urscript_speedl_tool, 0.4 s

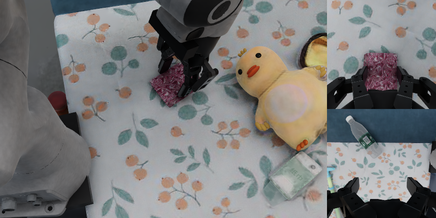R 229 452 -204, 1 100 1, -98 1 -22, 85. L 13 745 379, -31 92 -24, -59 1 81, 53. Camera 769, -1 92 39, 100 1 0

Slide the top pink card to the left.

speedl(in_tool([0.000, 0.000, 0.000, 0.00, 0.00, 0.00]), a=5) # right
rq_move(0) # right
speedl(in_tool([0.002, 0.003, -0.006, 0.00, -0.01, 0.00]), a=5) # left
rq_move(136) # left
